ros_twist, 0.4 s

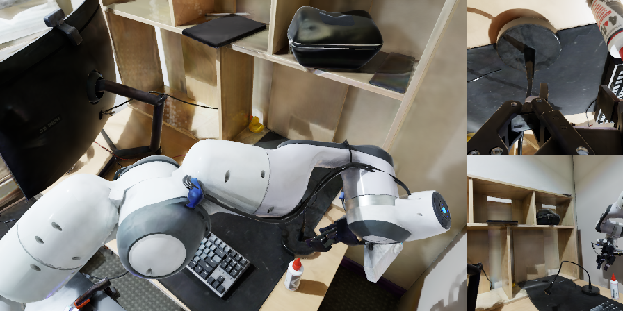R 575 -359 161, 7 55 -83, -96 28 10, 56. Camera 66 -426 886, 61 41 -68, 55 -83 0

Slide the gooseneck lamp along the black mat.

twist: {linear: {x: 0.033, y: -0.017, z: -0.022}, angular: {x: 0.09, y: -0.14, z: 0.08}}
gripper: {position: 0.056}
